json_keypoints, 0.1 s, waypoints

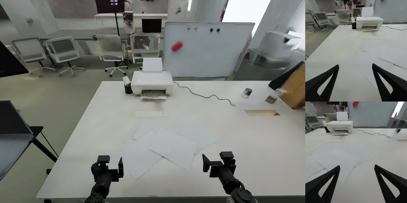R 450 -247 204, 94 1 -33, 1 -100 0, 89. L 442 255 193, 93 2 -36, 1 -100 -2, 89. Base. Head 0 40. Camera 158 60 811, 76 -1 -65, -2 -100 0
{"right": {"points": [337.0, -247.7, 244.3, 449.6, -191.9, 204.3, 450.7, -301.2, 204.3]}, "left": {"points": [330.2, 253.1, 236.4, 442.6, 200.4, 192.2, 441.6, 309.3, 193.9]}, "base": [0.0, 0.0, 0.000], "head": [0.000, 0.697]}

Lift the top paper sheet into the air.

{"right": {"points": [337.0, -247.5, 244.2, 449.7, -191.9, 204.2, 450.7, -301.2, 204.3]}, "left": {"points": [330.4, 253.1, 236.5, 442.9, 200.4, 192.3, 441.8, 309.3, 194.1]}, "base": [4.9, 0.0, 0.000]}
